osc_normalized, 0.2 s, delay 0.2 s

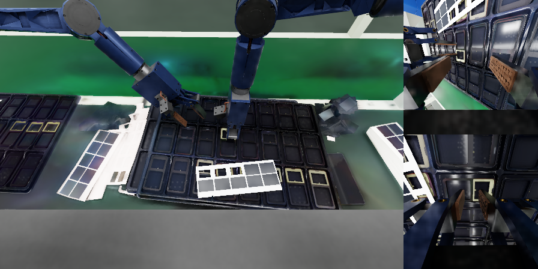R 333 -78 69, -1 0 -100, 100 -8 -1, 25. L 358 28 110, -13 -61 -78, 4 79 -61, 63. Base. Head 0 57. Camera 22 2 545, 55 1 -84, 0 -100 -1

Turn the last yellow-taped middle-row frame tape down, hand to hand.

[0.004, 0.002, -0.014, 0.000, 0.000, 0.000, 0.31, 0.000, 0.004, 0.002, 0.000, 0.000, 0.000, -0.73, 0.000, 0.000, 0.000, 0.000, 0.000]
